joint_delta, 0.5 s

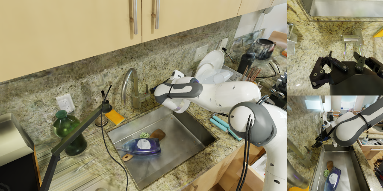R joints 9 45 38 -96 17 186 -48, 656 543 156, 45 67 -59, -82 57 2, 89. Camera -180 285 867, 69 28 -67, 38 -93 0

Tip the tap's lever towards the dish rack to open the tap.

R515504492520521501476500
